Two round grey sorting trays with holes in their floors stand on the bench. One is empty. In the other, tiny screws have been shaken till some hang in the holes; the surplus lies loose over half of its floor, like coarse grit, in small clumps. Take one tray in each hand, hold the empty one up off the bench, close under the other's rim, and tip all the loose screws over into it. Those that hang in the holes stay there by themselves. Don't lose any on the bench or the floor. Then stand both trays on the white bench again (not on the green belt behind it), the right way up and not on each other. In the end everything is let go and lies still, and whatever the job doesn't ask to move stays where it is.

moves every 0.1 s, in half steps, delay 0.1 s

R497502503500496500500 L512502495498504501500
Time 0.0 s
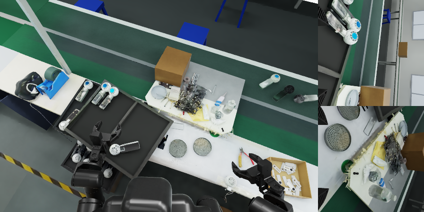C563 R605750302469558575592498539095e596754194 L439751352515526595599498485095e427782233

R497502505500490500500 L525502490496506501500
R493508511500478500488 L557502479491514502488
R492512517498472501488 L580504468488520505488e492496535
R489522520498464501478 L601506459486524507478e476494538
R486524523498458501484 L608512452484526508483
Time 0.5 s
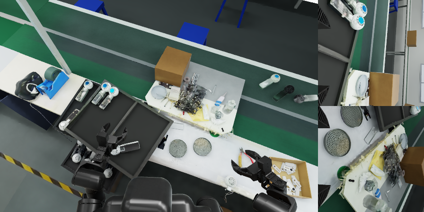C563 R602751305454558567581497558081e601751196 L455754346527535590596499472082e425781239

R486534523498456501478 L611520451479526511477
R486536523498454501485 L623530441474528514484e435462597
R486542523497454503477 L643538430470534515477e435454606
R486542525498454501483 L653548422465536516483e443448610
R484550525498452501476e550460564 L651564419462532520476e464450605
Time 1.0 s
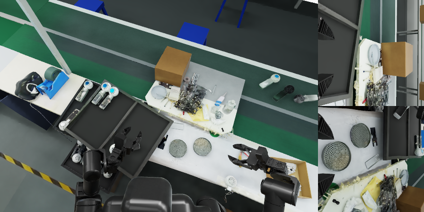C563 R598760311430558541550499587050e612744208 L480758336539548578589499455050e418777251

R482554524498450501483e552452572 L639576427466526521482e496460594
R479568518496448501479 L622576445480514514479
R477572519498444501486 L607568458490502506486
R475576517498454501490 L599572458494496501490e555526478
R475580517496466499500e515470592 L585578465496490501495e539524466
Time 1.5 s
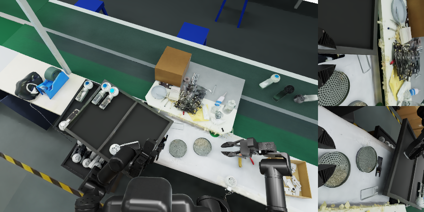C563 R592776316418558505505499600024e621737227 L510775324539563567586500449024e423774261

R475572510496480499500e506486561 L562572474498490501500
R482562506497492497500 L548564479496492499500
R483544504 L528546488498494500500
R487526503 L519532490
R495510503e502494507 L509516496
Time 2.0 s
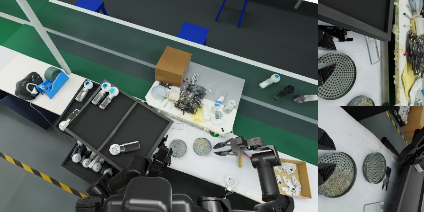C563 R586789318419558496495500600022e622737238 L520789320534564569590500456022e428778255

R500504502e505490505 L503508497
hold
hold
hold
hold
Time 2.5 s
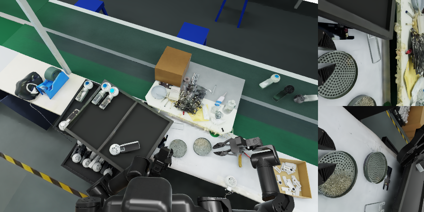C563 R586790318419558496495500600022e622736239 L520789320535564569589500455022e428778255

R489504495501500502500 L502508511
R475510492 L503514521502498499500
R457524483499500504500 L506524536507498498500
R443534480499500506500 L508534543507500498500
R447540479498500508500 L507540541509500498500
R455540483498500508500 L508538537509500496500
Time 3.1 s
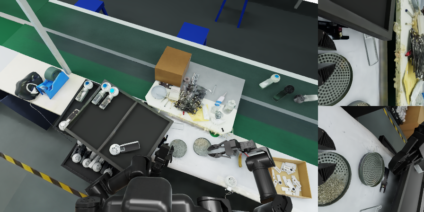C563 R576795315416554497496499600022e621738237 L522796329536559572590499456022e426777256

R469534491e492518500 L507536522
R477530494e493512502 L504530517
R488520499 L503520511
R492514500 L502512507e496494516
R496506501500500500478 L503504505500500500478e494492517
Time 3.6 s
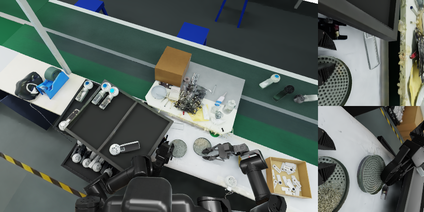C563 R571802314415553497496500600022e619742236 L524803332537557573590499456022e425777257

R498502500500500500478 L499500504501500502478
R500500500500500500486 L500498502500500502486
hold
hold
hold
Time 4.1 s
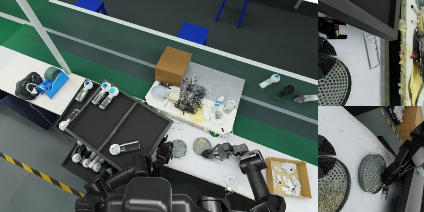C563 R571802314415553497496500600004e619742236 L524803333536558573590499456004e424776259

hold
R498492500 L500488502
R498484500 L498478501
R493458494 L500454502502502499497
R488440489496502499497 L500436502502506499497
R474432479485508501497 L503434511503526497497
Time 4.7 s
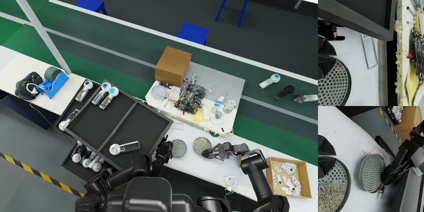C563 R570795313415553497498501600004e622736234 L523796332538559572589500454004e422773263

R464432471477514503497 L505442520503546497497
R461442466471514501497 L497456528504552501497
R460448470471514501497e502488457 L502462525504554501497
R459448476475516502497e494510455 L503474521504556501497
R456444477476516505497 L502480519504556501497
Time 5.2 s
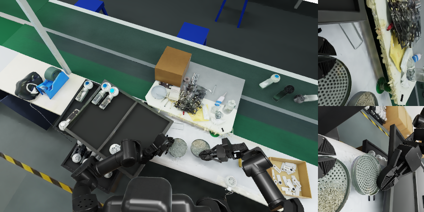C563 R561780307414551498513526596004e626724227 L526787335569557544556498417004e411760277

R456446477474516504497 L503484515503556503497
R456450477475516502497 L505488514503556503497
R454452478475516502497 L504492509502556500497
R452452478475516502497 L501496504502556500497
R454454478475516502497 L500500502501556502497
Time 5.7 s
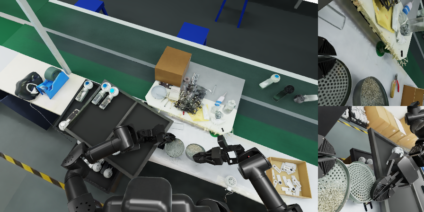C563 R549768301412548499526550583004e625724223 L528783335582557503505498400004e408745289

R455454483477516503497 L502500499501558502497
R456456487477514503497 L499500496502556500497e554484532
R456458487475514500497 L498502493502556500497e563492528
R461464491477514501497 L497504489500550500497
R465466493479512501497 L496502491502546500497
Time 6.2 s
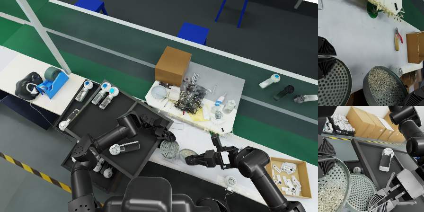C563 R537757297411546501536568564004e626722226 L528783331572557461453499412004e420739297

R474474498484512500497 L493504494502538500497
R482480500487510501497 L495502495500530500497
R488488499490506500497 L495504497500520502497
R492494500494504501497 L496502499500512502497
R496496501
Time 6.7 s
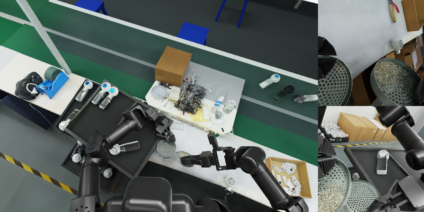C563 R532753296411545503540575553004e627718229 L527783329560557444432499427004e432738300

hold
hold
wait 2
R483500510495502503497 L504498499502500500497
R467498519488504507497 L509496498
R453498524482506514497 L515494496502496499497
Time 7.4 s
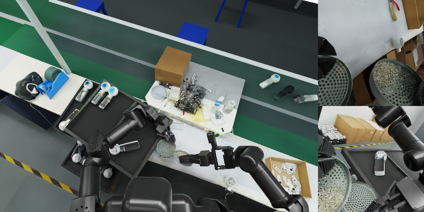C563 R529752299409542503538578549004e627715233 L527783329560558444432499427004e433737300

R443496531479510520497 L522492495502494499497
R447498530476510521497 L520492495500494500497
R454498528476508521497 L519494496500494500497
R466500531476506521497 L517492498500494500497
R474502531476506523497 L514492495
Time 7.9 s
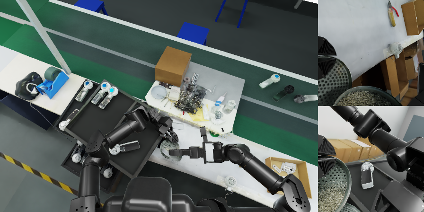C563 R516748307403523504524592530004e627706247 L532782329563558448437500423004e432737300

R493506529474506521497 L509494498499498498497
R506510524474502521497 L506496499
R513512524477500517497 L504498499
R516516520478500513497 L504498499e497492503
R514514518481500512497 Le495490503
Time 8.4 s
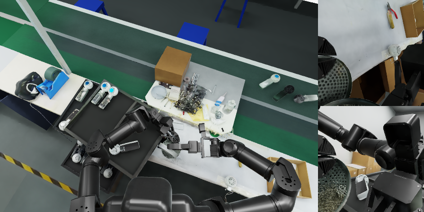C563 R516749314400506504506599510004e623700260 L534781328564557448437500422004e432737301

R514514518481500512497
R513510515481500510497
R513510515481500510497
R513506515481500512497
R513508515481500510497
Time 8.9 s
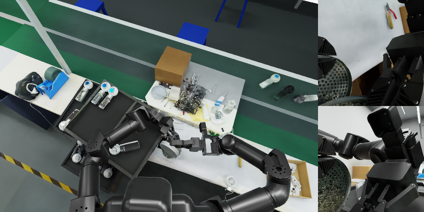C563 R519750319400495504495600493004e619700268 L534781328564557448437500422004e432736301

R511508513481500510497
R507508512481498512497
R506508510481498512497
R506508508481500510497
R506504508481500512497
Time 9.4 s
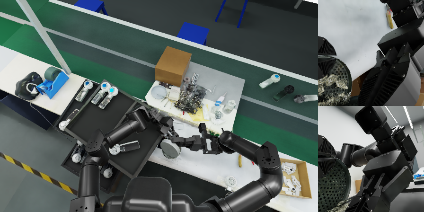C563 R522751322401485505484596476004e615701276 L534781328564557448437500422004e432736301

R506504508478500515497
R507506512476500515497
R509508514476498515497
R507508514481498512497
R506508510486500507497
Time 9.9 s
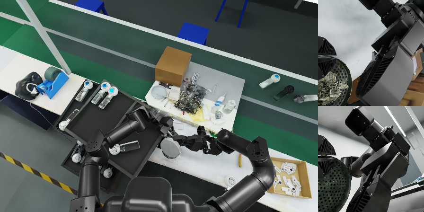C563 R524752325404473509472586458004e610705282 L534781328564557449437500422004e432735301

R505504505493500504497 Le495490503
Le495490503
hold
hold
hold
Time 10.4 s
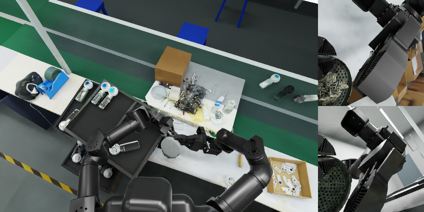C563 R524752326405472510470585456004e609706283 L534781329564557449437500422004e432734301

hold
hold
hold
hold
hold
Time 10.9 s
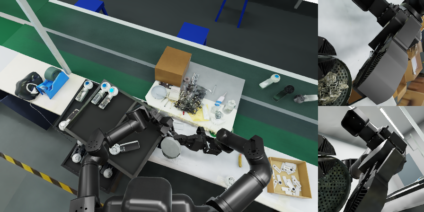C563 R524752326405472510470585456004e610705282 L534781328564557448437500422004e431734301

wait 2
R499494496507500496497 L501500504500494500497
R498488489514500493497 L504500507500488500497
R507476481528498488497 L509500513500476500497
R511470472539496485497 L514498518500468500497
R526466471550496479497 L512498519500460500497
R537468468559494475497 L513498522500452500497
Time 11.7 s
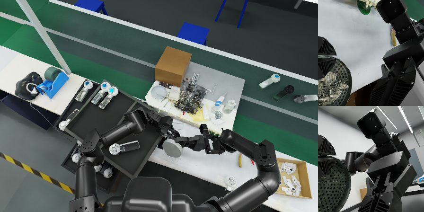C563 R527749319401485500485597480004e616702272 L536781335575558468460500408004e424735300

R550476473563494476497 L506500516498452500497
R554486474563494476497 L506500510498452500497
R560502480561496476497 L501502506498450500497
R564508483561496476497 L500502502500452498497
R565520485563494476497 L497504497500452498497e489560460
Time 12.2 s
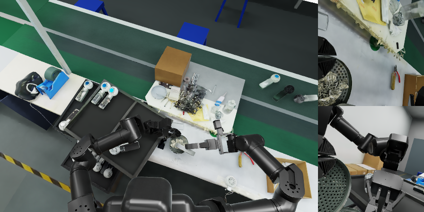C563 R543750312401513493509593536004e626705249 L536782341581558507508501400004e416742294

R563528486563494478497 L495506495499450498497e502570457
R561542488561494478497 L495508488497450495497
R558550489561494476497 L495508486499452498497
R551558492561494476497 L494512484499452498497
R549566491561494478497 L494512482499450496497
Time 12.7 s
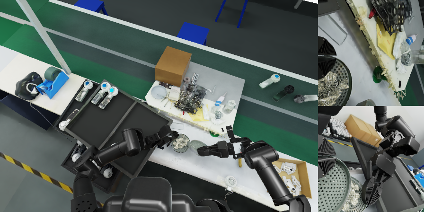C563 R560764310408539501524554581004e627719228 L533785342568558545554502416004e418758282

R541570491555494478497 L493518478497454497497
R534574494550496479497e482530446 L495520476497458497497
R530576497544496482497 L497522479499462498497
R532582495537496484497 L499528479497468497497
R525578500525498492497 L502532484499478498497
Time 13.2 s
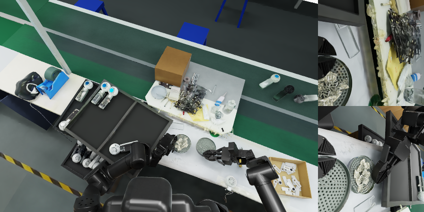C563 R570783309417553518525507597004e623728216 L530791339547558567582500443004e427771269

R518572502515500496497 L503536488499486498497
R512562503507500498497 L504540493498494500497
R506554501 L505538495e490498500
R501542502 L503534497e485496504
R500534502 L500530500
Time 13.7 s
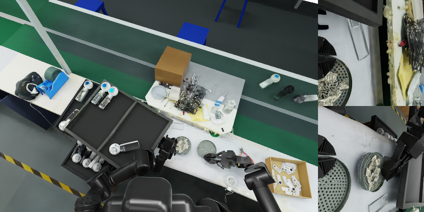C563 R573799309418553521525501597004e622732217 L530800337543558569585499448004e429774264

R497522503e493520504 L500520500
R497514503e494518501 L500514500
R497504503 L500506498
hold
hold
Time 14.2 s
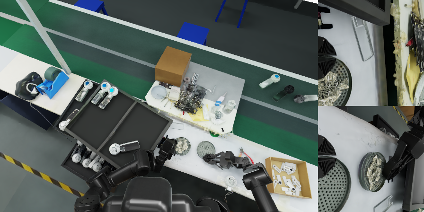C563 R573802309418553521525501597004e621735218 L530803338543558570585500448004e427774264

hold
R498500500502500500514 L500500498500500500514
R498498500502500500512 L500498498500500500512
R500492500500500500509 L500494498500500500509
R502486500 L499488498
R509470498 L496470493
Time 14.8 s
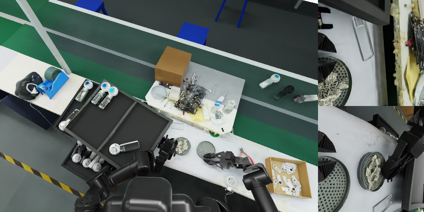C563 R573801309418553521525500597014e621734217 L530802337543558569585500448014e427774264

R514456495 L495454488e492490515
R526440494500500500514 L489436479500500498514e488490514
R535430490500500500514 L482426473502502500514
R542436490502500500523 L479430468502502499523
R542444490502500500516 L477438468502500499517
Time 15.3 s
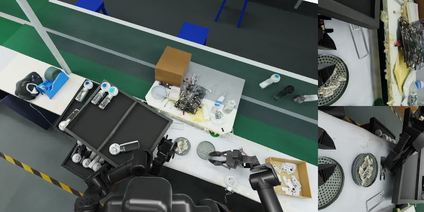C563 R580786307418553521525501597030e622730213 L526787331543558569585499447029e425773266

R532462493500502500515 L482462473500500500515
R521476497500502498508 L492474484500500498508
R509490496500500500505 L496490493
R502496499 L499496498
hold
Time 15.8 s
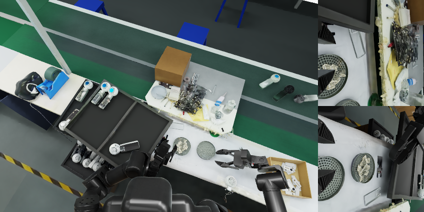C563 R585781306418553521525500597045e621729210 L524782327543558569585499448044e424773265

hold
hold
hold
hold
hold
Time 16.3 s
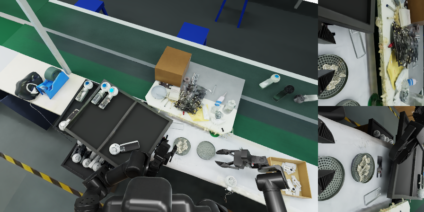C563 R585781306418553521525500597045e621729210 L524782327543558569585499448044e424773265

hold
hold
hold
hold
hold
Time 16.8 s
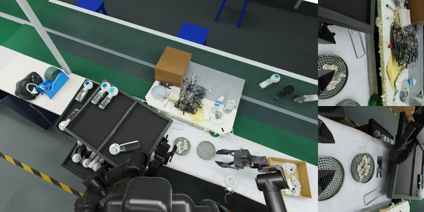C563 R585781306418553521525500597045e621729210 L524782327543558569585499448044e424773265

hold
hold
hold
hold
hold
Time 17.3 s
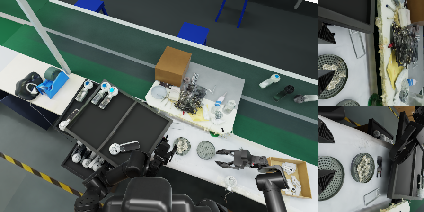C563 R585781306418553521525500597045e621729211 L524782327543558569585499448044e424773265

done
